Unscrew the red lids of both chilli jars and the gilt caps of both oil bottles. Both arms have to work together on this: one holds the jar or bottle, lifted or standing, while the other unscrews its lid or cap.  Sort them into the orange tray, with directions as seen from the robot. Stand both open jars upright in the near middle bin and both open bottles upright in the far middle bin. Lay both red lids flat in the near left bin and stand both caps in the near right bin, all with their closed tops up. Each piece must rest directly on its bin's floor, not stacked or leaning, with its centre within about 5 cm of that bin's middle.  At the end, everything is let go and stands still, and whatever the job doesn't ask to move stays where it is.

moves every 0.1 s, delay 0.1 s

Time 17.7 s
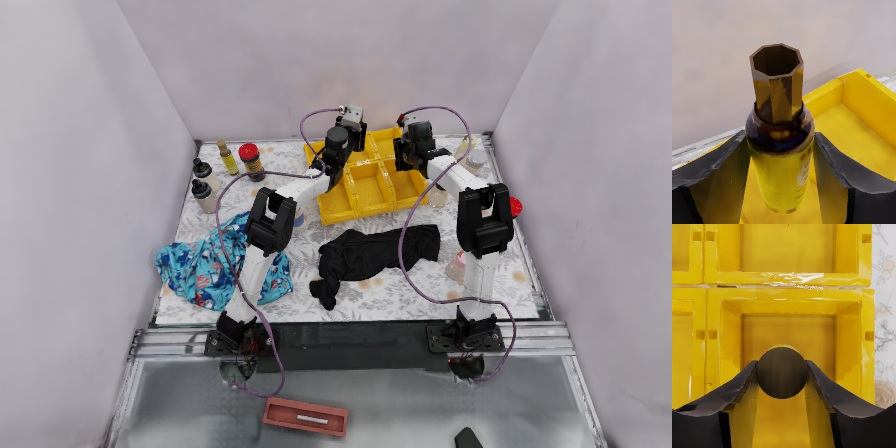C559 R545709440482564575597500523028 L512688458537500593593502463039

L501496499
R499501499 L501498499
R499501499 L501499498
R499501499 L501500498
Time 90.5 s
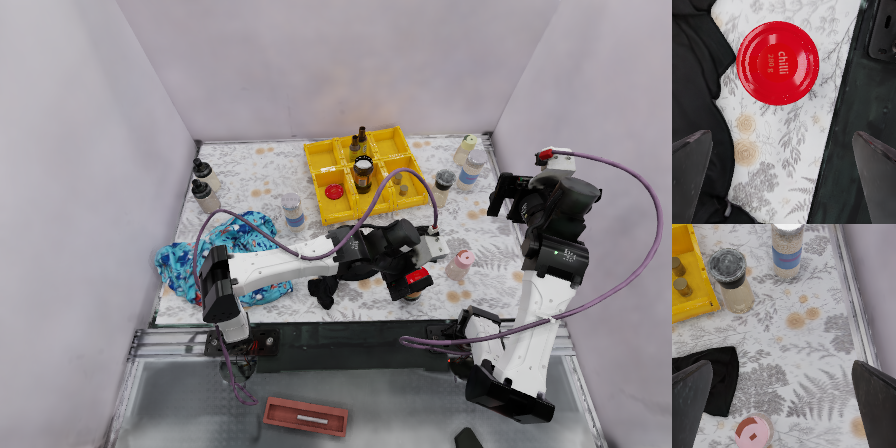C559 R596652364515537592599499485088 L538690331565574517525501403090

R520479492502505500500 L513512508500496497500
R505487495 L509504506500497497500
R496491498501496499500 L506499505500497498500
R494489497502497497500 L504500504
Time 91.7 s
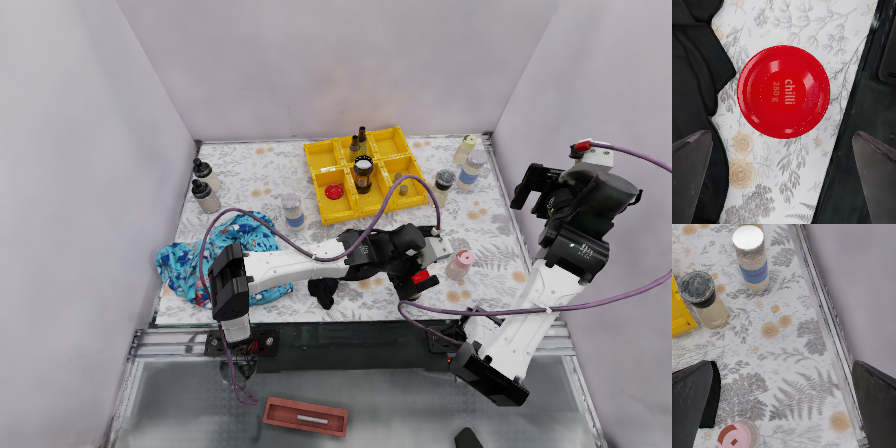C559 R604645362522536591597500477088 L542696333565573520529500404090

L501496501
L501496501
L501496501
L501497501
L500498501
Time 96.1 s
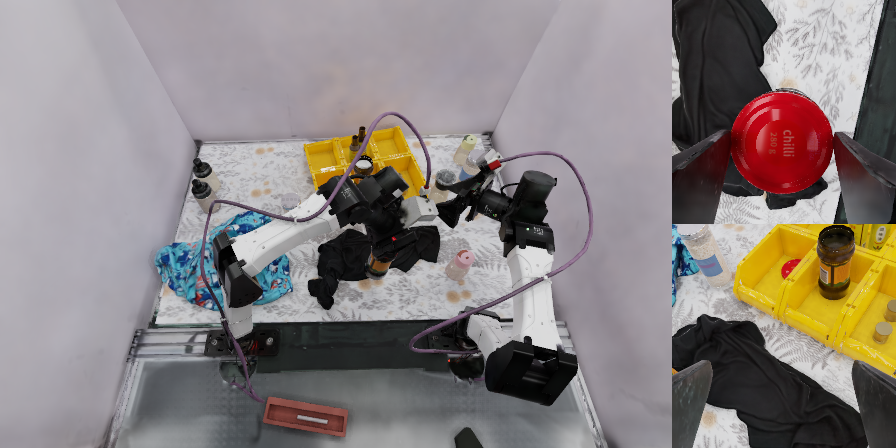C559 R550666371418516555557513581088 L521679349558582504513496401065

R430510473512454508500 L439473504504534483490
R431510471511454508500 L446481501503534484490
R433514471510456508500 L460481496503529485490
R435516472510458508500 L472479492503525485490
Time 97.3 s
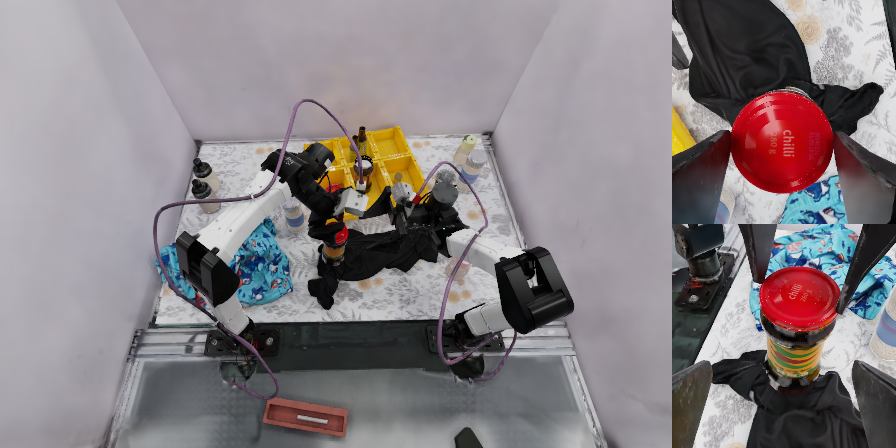C559 R510681356401500483483498599088 L496680354562576481475496403065

R500506501497501499500 L504478493501501492490
R500506500496501499500 L505485497501501494490
R500506500496500499500 L505494500500500497490
R500504500 L503501502
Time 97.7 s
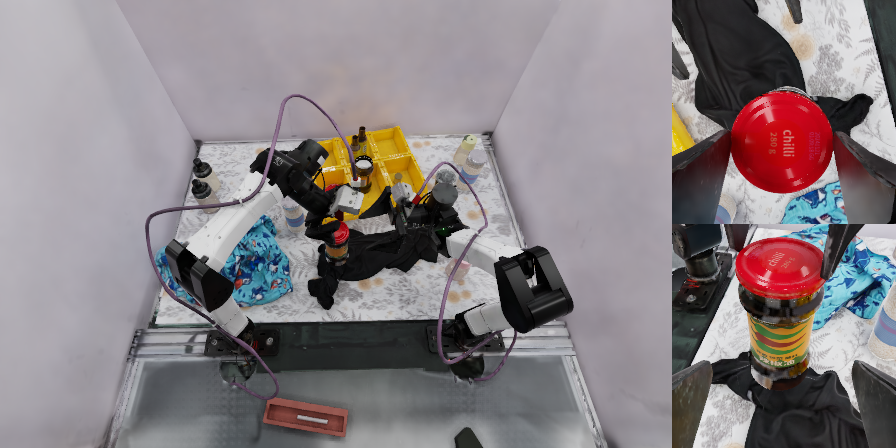C559 R510682356401500484484500599088 L497674352567571481474499404065

L502504503
L501504503
L501504503
L501504503
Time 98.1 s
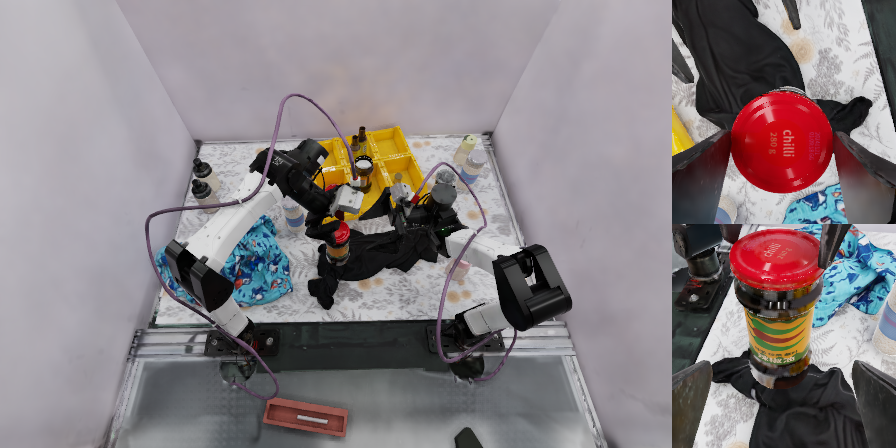C559 R510682356401501484484502599088 L497673352567571481474499404065

L501504503
L501504503
L501504503
L501504503
L501504503
L501503502
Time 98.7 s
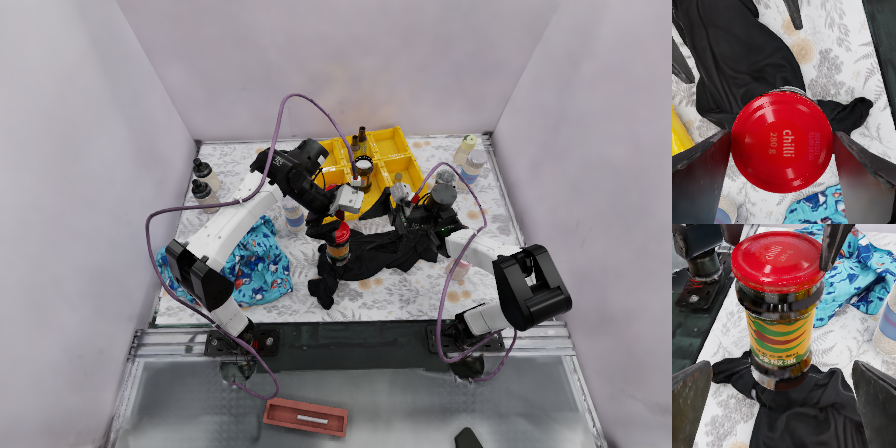C559 R510682356401501484484502599088 L497674352567571481474499403065

L500502501
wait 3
R491505498
R483510497
R473515495499500501500
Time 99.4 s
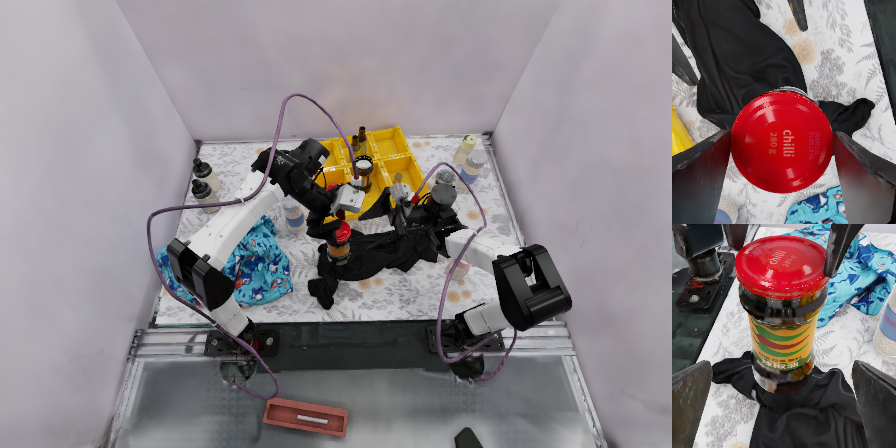C559 R508683355402500482482502598088 L498674353568571481474499403065

R468517497
R468514499499503501500
R469509500500504502500
R475502502501505502500
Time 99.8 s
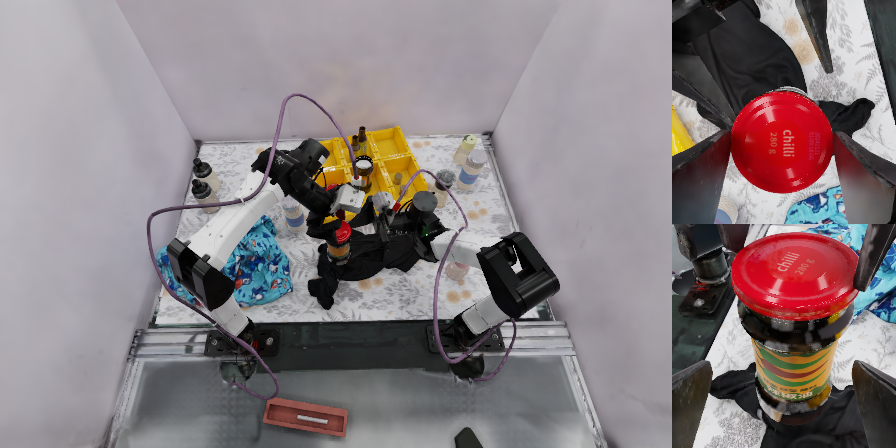C559 R498689352402501480480504598088 L498674353568571481474499403065

R479499504502505502500
R488495506502505502500
R493494508502504502500
R496493508502503502500
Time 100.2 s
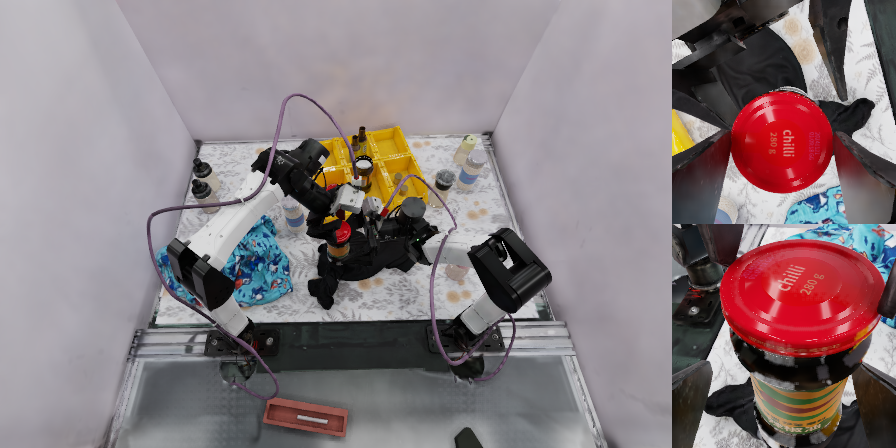C559 R493690351402500482482505598088 L498674353567571481474499403065

R497493507502502502500
R497493506502502501492
R497493506502502501492
R497493505502501501460
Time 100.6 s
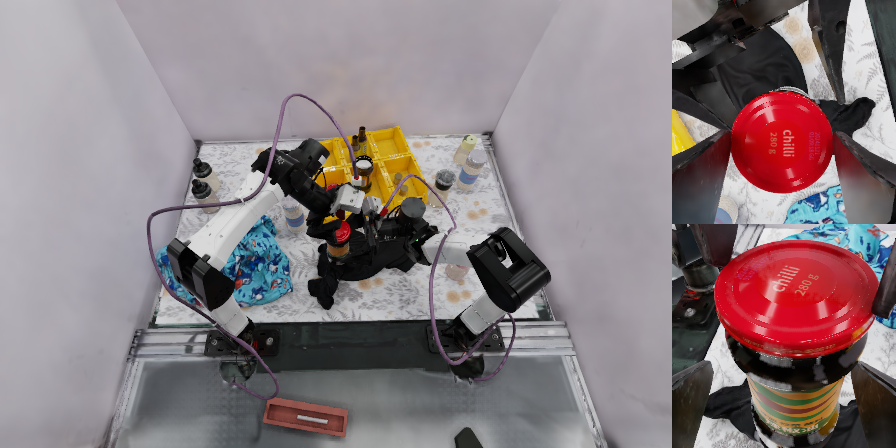C559 R493690352401500483483505598082 L498674353567572481474499403065

R498494504502501501460
R499496502501500501460
R500498499501499500460
R500498499501499500460
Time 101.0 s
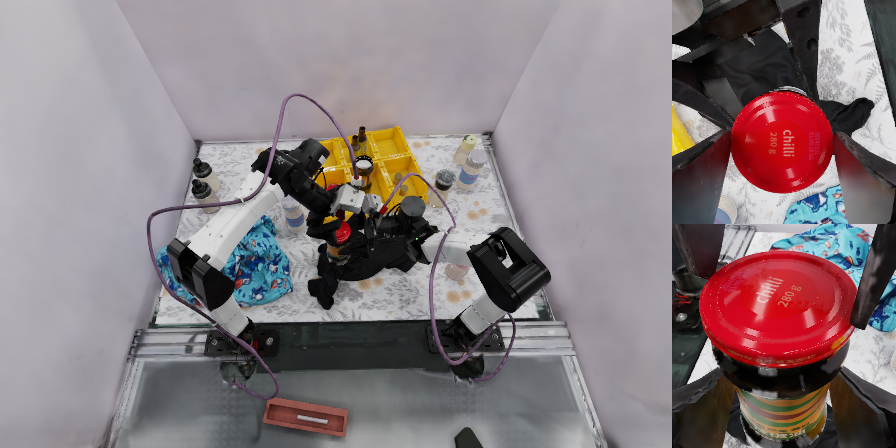C559 R493689353401499485485504599058 L498674353567571481474498403065

R500498499501499500460
R500498500501504500490 L500501500500495500490
R500498500501508500490 L500501501500490500490
R500498500500517500490 L500501502501479500490
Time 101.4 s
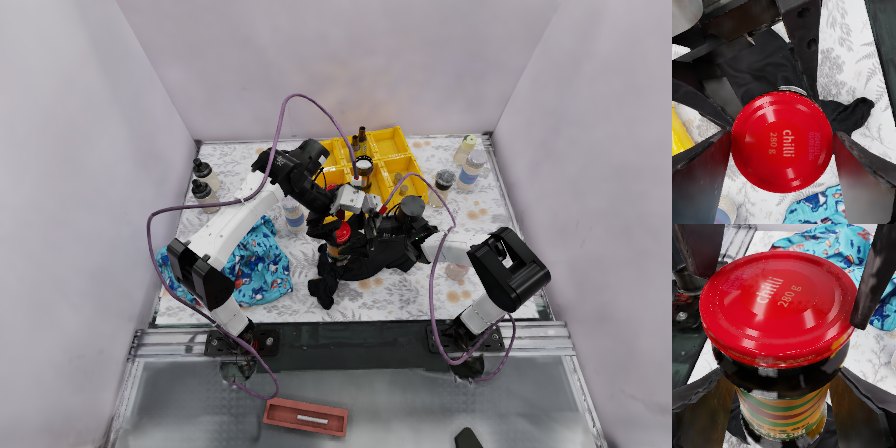C559 R492690353401501485485505599058 L497675353567572482476498403065

R501495502501527501490 L501499504502470500490
R503494506502536501490 L502498508503461501490
R505493511503541501490 L504498514503456501490
R506494518503543501490 L504499520504454501490
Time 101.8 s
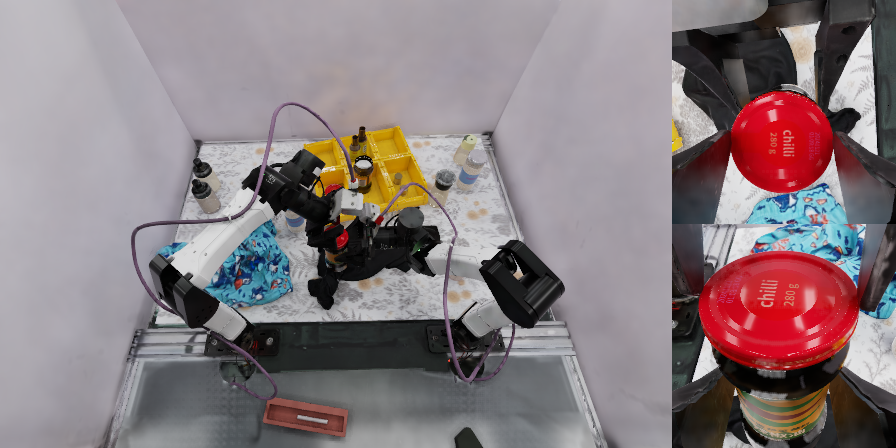C559 R491690349400503501501505600058 L496675350569573496498497400065

R509495520503542501490 L505500522504454500490
R510494520503536502490 L505499522504461499490
R511491520504531503490 L506497520505468498490
R512490518505522504490 L506492518505478497490
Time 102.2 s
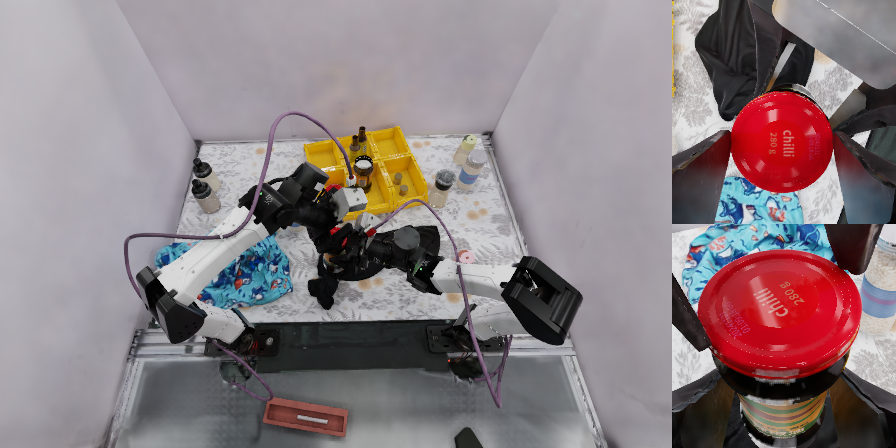C559 R490692351406508534535505594058 L496677352561576523537499407065

R511489514505515505490 L506489514505485496490
R509484510506509507490 L505483510503491497490
R504476506509505510490 L501478509503493500490
R501472505510503512490 L500471509503495501490
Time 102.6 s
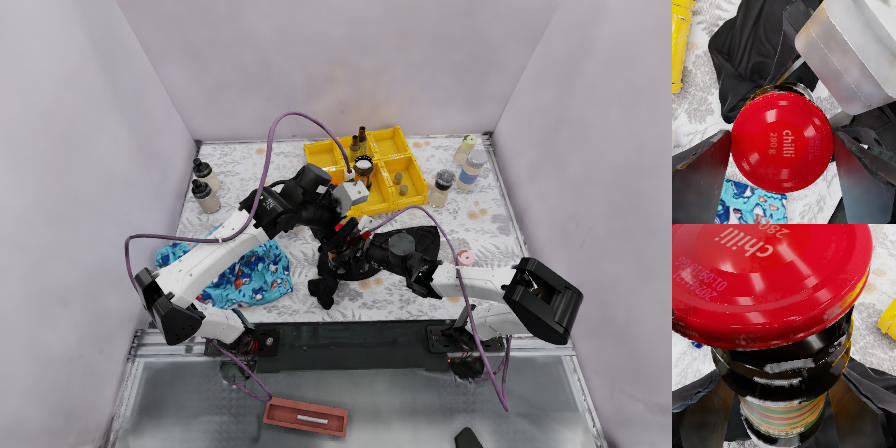C559 R492698353412516544545505589058 L498672353562572531545499411065

R500473504510502513490 L499473508502496502490
R499471504510501513490 L497488506499496505490
R498468504511501514490 L495499504498496507490
R497463504511501515490 L495507504497496507490
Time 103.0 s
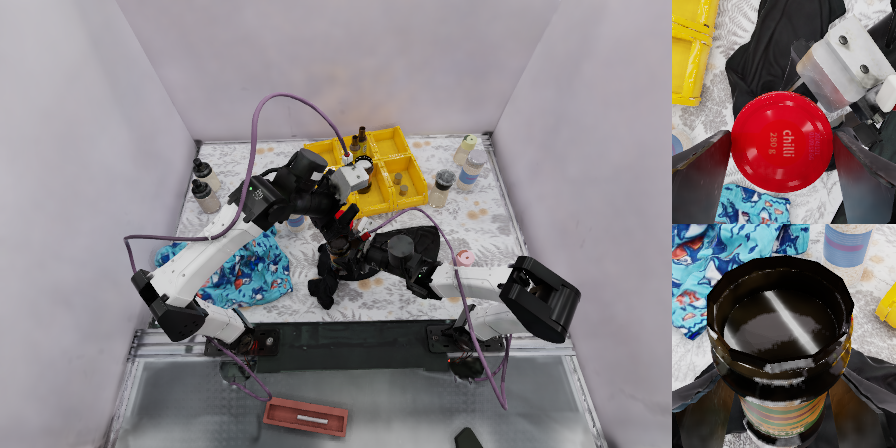C559 R493701353412518545546505589058 L499662354565569533545500411065

R497462503512501515490 L495509504498496507490
R497462504511501514490 L496509505499496506490
R498462504511501514490 L497508506500496505490
R497462503511501514490 L498506506500497505490
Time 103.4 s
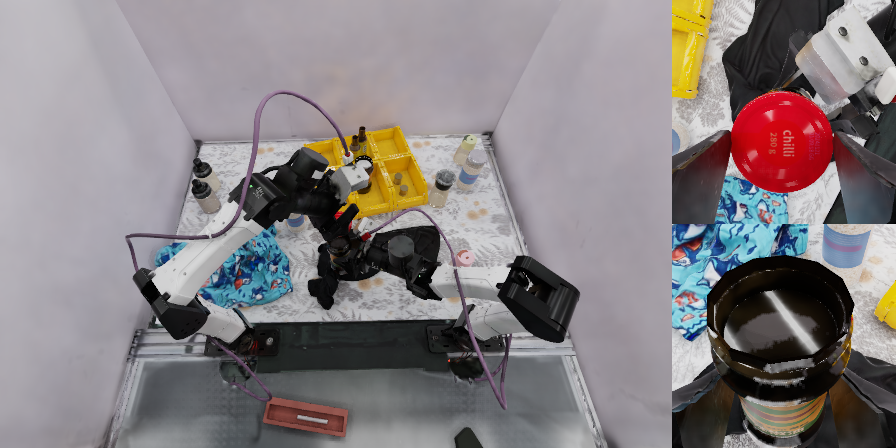C559 R493701353412517545547505588058 L498663354563571532546500411065

R497463503511500514490 L498506507500497504490
R496463503510500513490 L499506506500497504490
R496465503509500512490 L498504503500498503490
R496469502508500510490 L498502501
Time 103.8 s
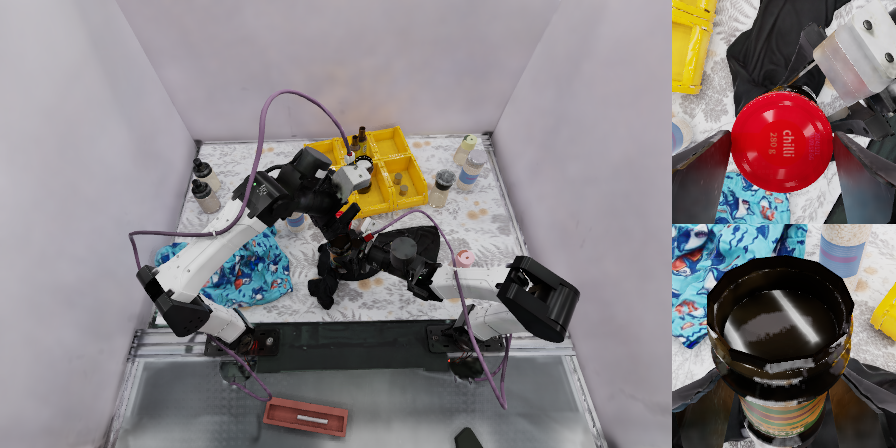C559 R493698354412511546547504588058 L498664356560573534548501412065

R497474502507500508490
R498480501505500506490
R498487501503500504490
R499494501 L501498500
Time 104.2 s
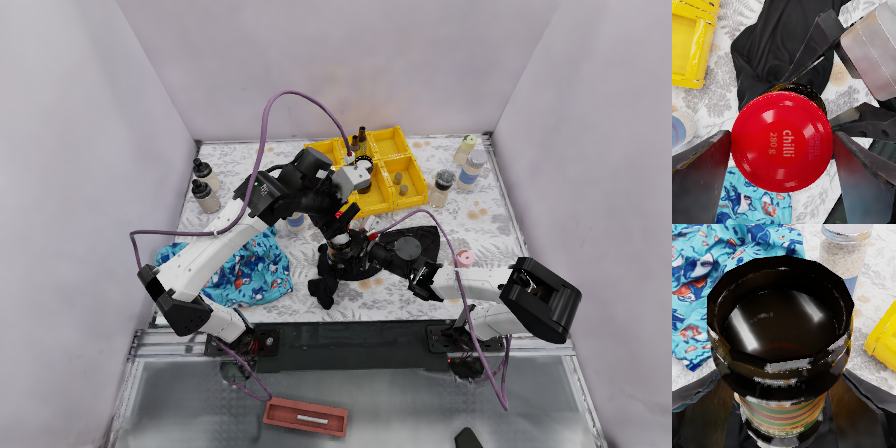C559 R493692354412503547547503588058 L497665356559573534549502413065

hold
hold
hold
L501501499
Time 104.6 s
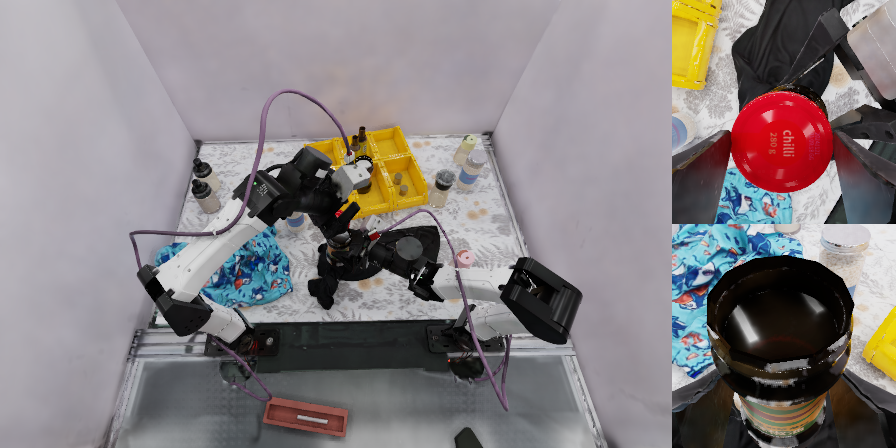C559 R493692354412502547547502588058 L498664356559573534549502413065

hold
L487502504
L472503509
L461511526
L455520540500502500490
L469531551500506500490
L487538558501509500490
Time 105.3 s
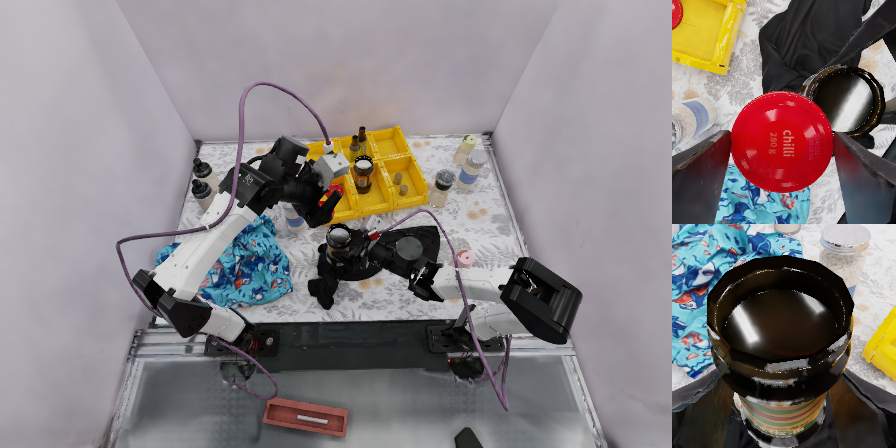C559 R493692354412502547547502588058 L484667367557574537554500416065

R506494512499503499490 L504543565501511499490
R513486525499507499490 L508545570502511499490
R523475543499513499490 L507537567504509497490
R532462559500519500490 L506524565506508496490
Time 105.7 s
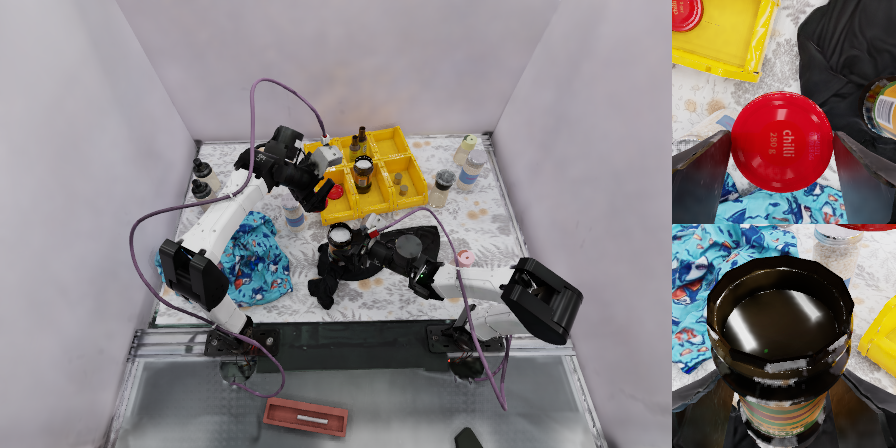C559 R495692359414505551551503586058 L483684387556577529550496413065

R537459567500523501490 L506510552508507495490
R539465570500526500490 L506503541508506495490
R541481570498529499490 L504499523506505496490
R542495571496532497490 L503496512505505497490
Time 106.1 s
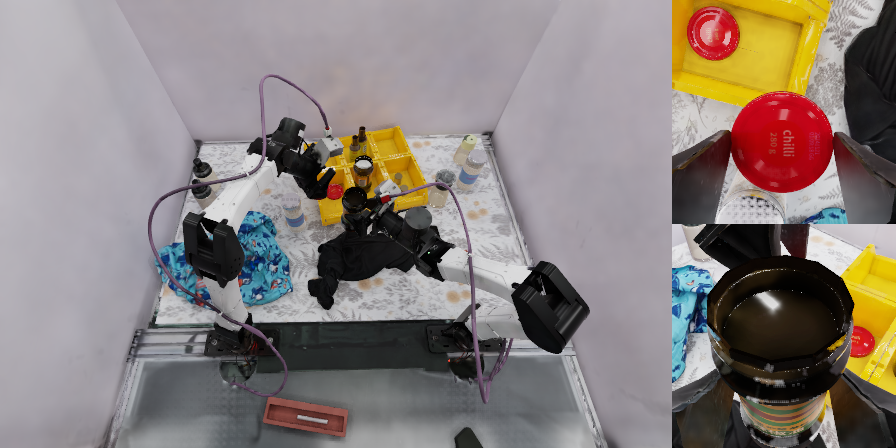C559 R506678381430501571571502570058 L484690399558575530547498412065

R540512570494529497490 L502494507504504497490
R539523568494526496490 L501494506504503497490
R534528557496517498490 L501495505503503497490
R528527547498510499490 L500496505503502497490
